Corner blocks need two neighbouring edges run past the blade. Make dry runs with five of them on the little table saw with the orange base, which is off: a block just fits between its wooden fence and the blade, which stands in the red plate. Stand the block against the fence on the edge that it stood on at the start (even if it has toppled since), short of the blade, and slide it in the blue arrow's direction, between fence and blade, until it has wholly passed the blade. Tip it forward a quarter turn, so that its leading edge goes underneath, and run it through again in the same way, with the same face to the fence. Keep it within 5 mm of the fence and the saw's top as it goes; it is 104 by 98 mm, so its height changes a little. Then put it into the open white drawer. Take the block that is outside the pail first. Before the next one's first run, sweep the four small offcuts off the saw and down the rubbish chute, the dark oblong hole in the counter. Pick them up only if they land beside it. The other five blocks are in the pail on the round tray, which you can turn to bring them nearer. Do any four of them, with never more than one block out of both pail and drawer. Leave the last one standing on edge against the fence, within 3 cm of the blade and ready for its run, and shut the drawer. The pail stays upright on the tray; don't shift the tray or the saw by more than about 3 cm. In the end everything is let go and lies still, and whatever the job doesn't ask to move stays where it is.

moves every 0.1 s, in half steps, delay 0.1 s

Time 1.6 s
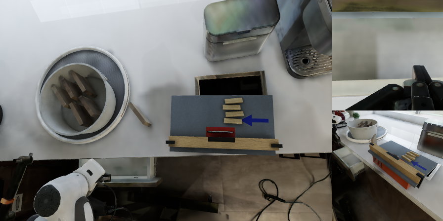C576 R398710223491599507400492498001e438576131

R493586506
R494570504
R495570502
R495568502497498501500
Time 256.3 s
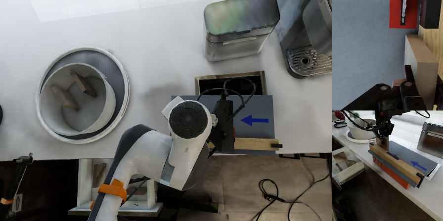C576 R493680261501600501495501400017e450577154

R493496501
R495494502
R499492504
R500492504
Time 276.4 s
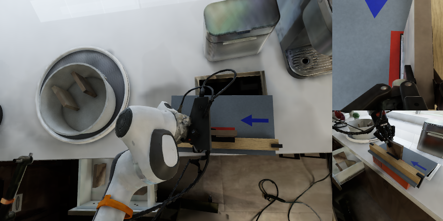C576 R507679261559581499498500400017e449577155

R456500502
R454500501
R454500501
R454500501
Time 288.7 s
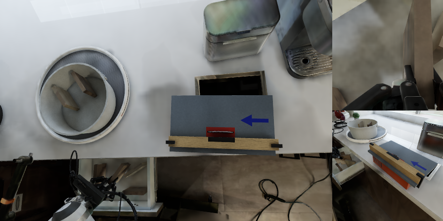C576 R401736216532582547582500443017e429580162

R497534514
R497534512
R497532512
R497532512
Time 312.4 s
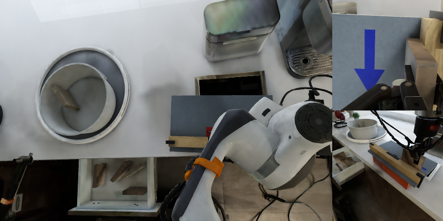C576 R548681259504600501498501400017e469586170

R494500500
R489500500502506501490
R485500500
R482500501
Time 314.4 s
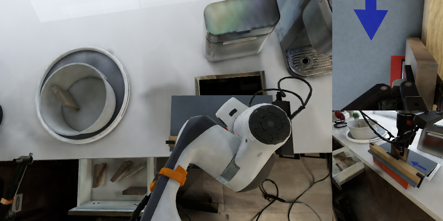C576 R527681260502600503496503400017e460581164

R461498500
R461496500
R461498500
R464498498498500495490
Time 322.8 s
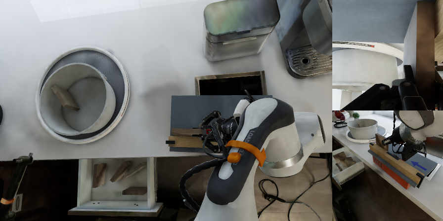C576 R492680262418557504496501400018e476594178

R501504496496502499483
R501504496496502499483
R501504496496500499483
R501504496
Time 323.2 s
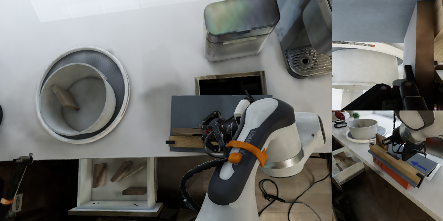C576 R492680262418557504495501400017e477594178

R501504496
R501504496
R501504496
R501504496
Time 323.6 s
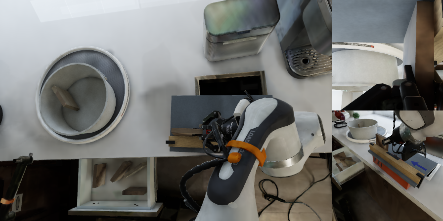C576 R492680261418557503496500400017e476593177

R501504496
R501504496
R501504496
R501504498
R501504498
R501504498
R501504498
R501504498
R501504498
R501504498
R501504498
R501504498
R504484501503500493490
R505466504504498484490
R511438509506498470490
R516408515508498458490
R522396520509500450490
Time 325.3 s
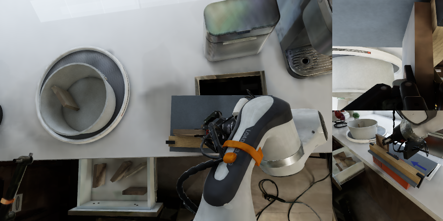C576 R495679261423563501498499400017e475592176

R525398523509500445490
R535414525507502445490
R544430524507502445490
R555444524506502447490
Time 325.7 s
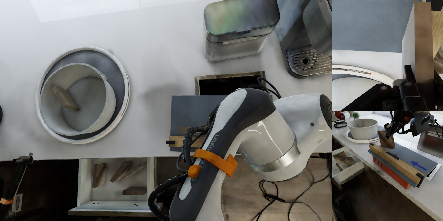C576 R502666262447585500500500400017e467586170

R562452523506502447490
R567460521506504448490
R570462519506504448490
R573468517506502448490
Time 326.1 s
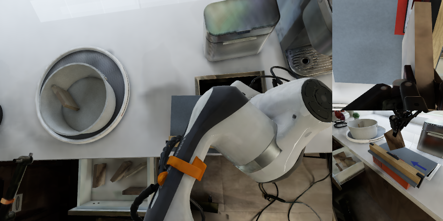C576 R513663263470595499501499400017e464584168

R574472515506502447490
R572482514506500447490
R567490510506500448490
R559498509508500449490
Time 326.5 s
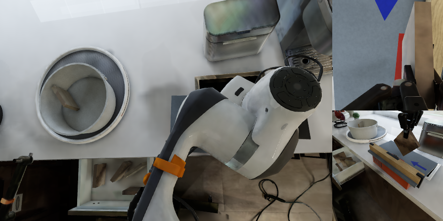C576 R530662265504600497501497400017e462583168

R553504506508500449490
R543510505508500449490
R535516503508500449490
R525524503508500449490
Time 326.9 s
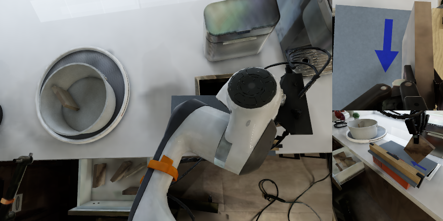C576 R542665266533594496500495400017e460583167

R517530505509498452490
R503540497509498463490
R493542491510498476490
R487534488510498487490
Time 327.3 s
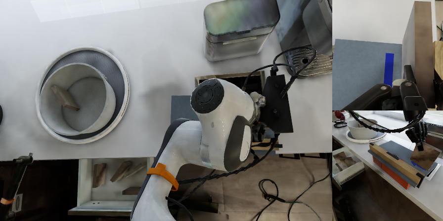C576 R547672267555584495500494400017e459583168

R486522481509500495490
R482510480509500499490
R480502479510500502490
R478498480510500502490
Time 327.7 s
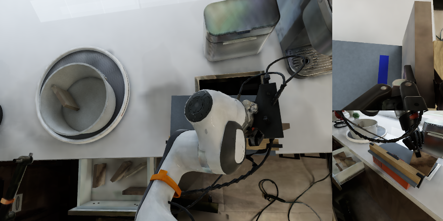C576 R547677264557582495500494400017e459582167

R477494482509500504490
R473492482509500504490
R473492481509500504490
R472494478509500504490
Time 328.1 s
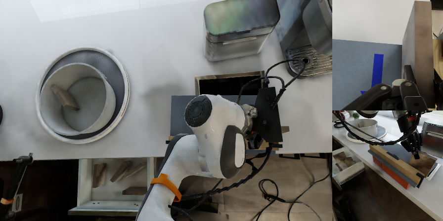C576 R547678262557582495500494400017e459582166

R472494478509500504490
R474494483509500504490
R477494488509500504490
R478492491509500504490
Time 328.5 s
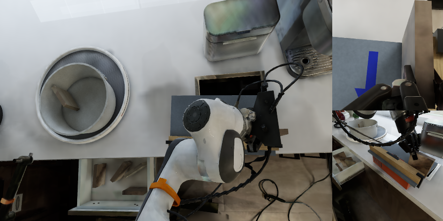C576 R546678260558582496501495400017e458581165

R479492494507500503490
R479492494507500503490
R480492496507500503490
R484492498506500502490
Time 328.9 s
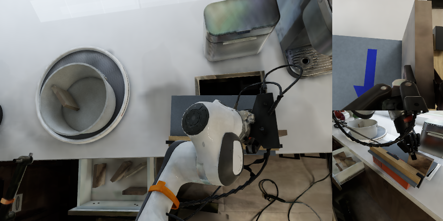C576 R545678259557582497501496400017e458581163

R489494500
R496498500
hold
R501504503
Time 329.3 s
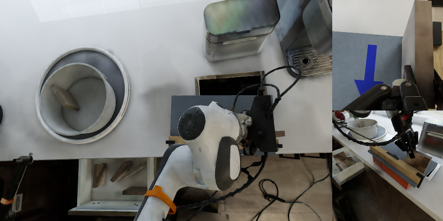C576 R543677259557582499501498400017e457580161

R503504503
R502502505
R502502505
R502502505
R503502503
R503502503
R505502504
R497502503
R490502503
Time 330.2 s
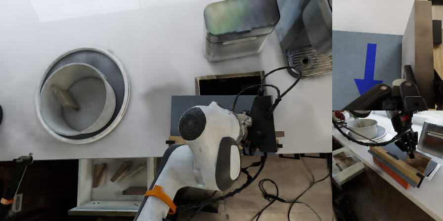C576 R543677259556583499500498400017e457580161

R487502501
R481502499500502500490
R480502496
R480502492
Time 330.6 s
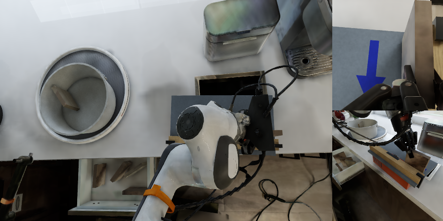C576 R542678260556583499501498400017e456580161

R482502491
R487500488
R490500487
R490500487
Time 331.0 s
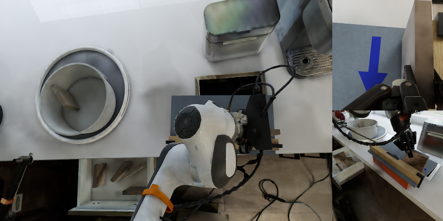C576 R541678260556583500501499400017e456580161

R490498487
R490500487
R490500487
R492498488
R494498489
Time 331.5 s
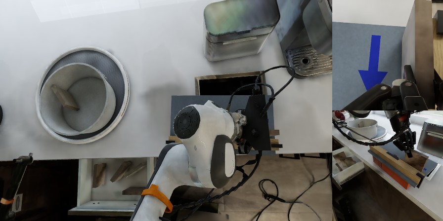C576 R540678260556583499500499400017e456580161

R499498491
R502498494
R505498498
R504498500
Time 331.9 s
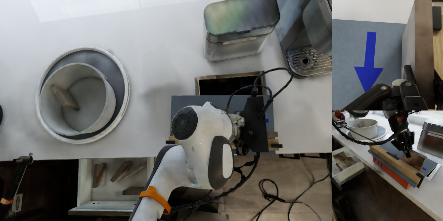C576 R539678259556583498500498400017e456579160

R506498500
R506498500
R506496500
R506498500
R506498500
R504498501
R504498501
R497498501501502498490
R493498501
R484498502
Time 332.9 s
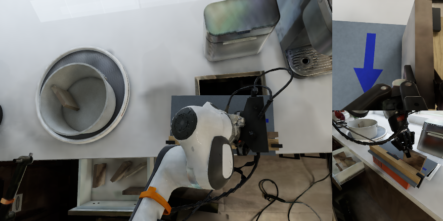C576 R539678258557582498499498400017e456579160

R480500503
R480500503
R482500501
R485500500
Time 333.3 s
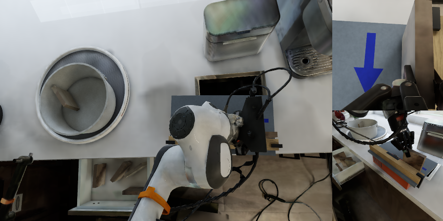C576 R538678259557582498499498400017e455579160

R487500501
R488500502
R491500501
R493500501
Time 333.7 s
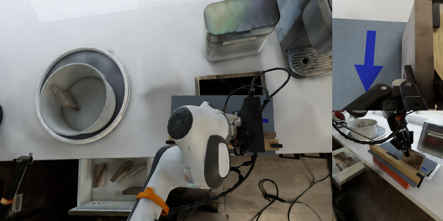C576 R537678259557582498499499400017e455579160

hold
hold
hold
hold
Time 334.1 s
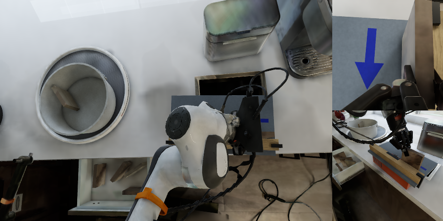C576 R536678259557582498499499400017e455579160

R498500499
R494502500
R487502501
R483500500
R478500500
R476498501
R471498501
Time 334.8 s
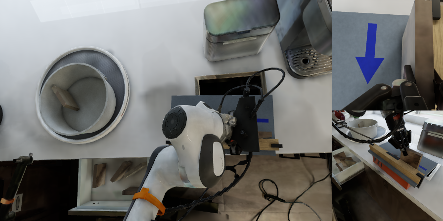C576 R534678259557582498499498400017e454579159

R467498502
R465500501
R465500501
R463500500
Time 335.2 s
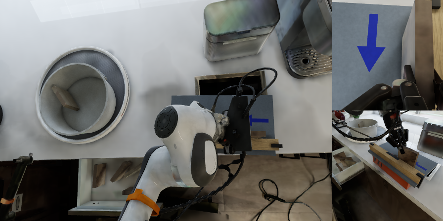C576 R529678259557582498499498400017e453578158

R463500500500502500490
R462498502
R461498501
R458498502
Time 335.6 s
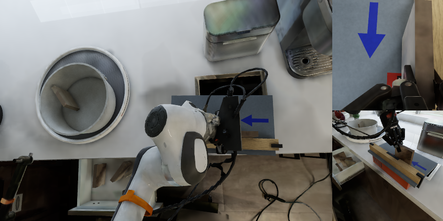C576 R523678260557582497498498400017e452578157

R456500502
R456500502
R456500502
R454500501
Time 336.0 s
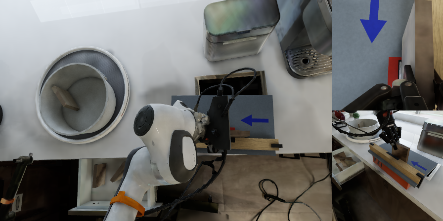C576 R518678260557582497498498400017e450578156

R454500501
R454500501
R452500500
R452500500
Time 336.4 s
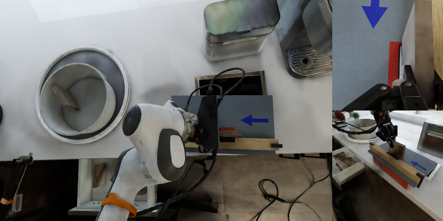C576 R512678260558582498498498400017e449577155

R452500500
R452500500
R452502502
R452502502
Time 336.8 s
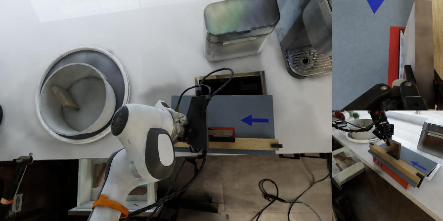C576 R504678261558581498498498400017e448577154

R452502502
R454502503
R454500501
R454500501
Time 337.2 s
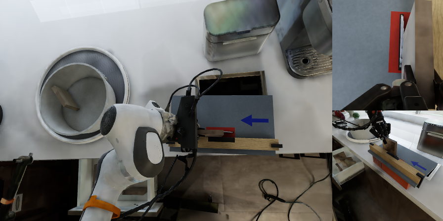C576 R498678261558581498498498400017e447577154

R452500502
R452500502
R452500502
R454502501
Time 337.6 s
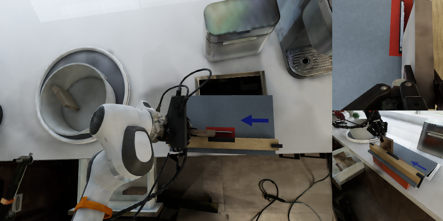C576 R491678261558581498498498400017e445577153

R459502501
R465502501
R471500501
R474500500
